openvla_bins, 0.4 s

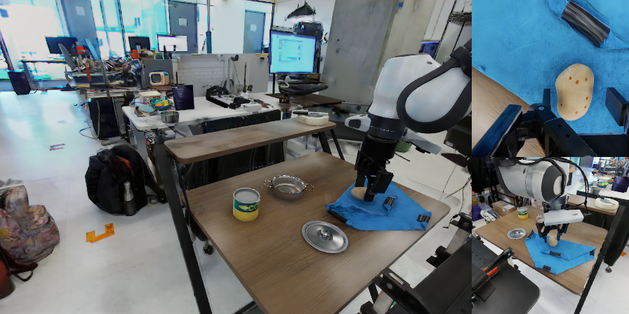R 352 96 642, -4 90 43, -9 42 -90, 56. Camera 382, 4 -90 -43

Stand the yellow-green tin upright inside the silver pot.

128 129 128 128 128 128 171
